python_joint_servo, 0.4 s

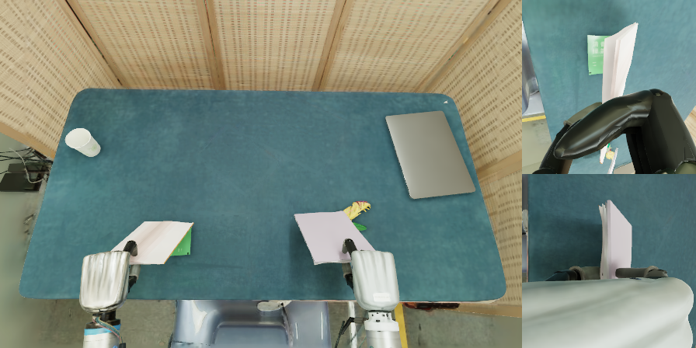R joints 14 -93 -10 -129 -84 107 -70, 284 -199 204, 40 37 -84, 89 7 45, 14, tips -8 98 108, -29 116 143, -33 74 91, -46 79 77, -59 77 63. L joints -7 -94 12 -124 91 110 70, 266 266 196, 38 -28 -88, 92 14 36, 10, tips 3 109 97, 25 121 128, 34 86 85, 42 90 61, 55 91 48. Camera 222 -6 854, 36 0 -93, 3 -100 1
right.servo_j([0.242, -1.629, -0.171, -2.245, -1.464, 1.862, -1.225])
right.gripper.move(0.014)
right.move_thumb(-0.008, 0.098, 0.108)
right.move_index(-0.029, 0.116, 0.143)
right.move_middle(-0.033, 0.074, 0.091)
right.move_ring(-0.046, 0.079, 0.077)
right.move_little(-0.059, 0.077, 0.063)
left.servo_j([-0.118, -1.640, 0.203, -2.158, 1.584, 1.914, 1.222])
left.gripper.move(0.010)
left.move_thumb(0.003, 0.109, 0.097)
left.move_index(0.025, 0.121, 0.128)
left.move_middle(0.034, 0.086, 0.085)
left.move_ring(0.042, 0.090, 0.061)
left.move_little(0.055, 0.091, 0.048)

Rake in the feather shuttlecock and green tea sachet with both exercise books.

right.servo_j([-0.093, -1.543, -0.264, -2.184, -1.676, 1.960, -0.667])
right.gripper.move(0.000)
left.servo_j([0.083, -1.426, 0.225, -2.168, 1.550, 1.916, 0.395])
left.gripper.move(0.000)
left.move_thumb(0.003, 0.109, 0.098)
left.move_index(0.025, 0.120, 0.128)
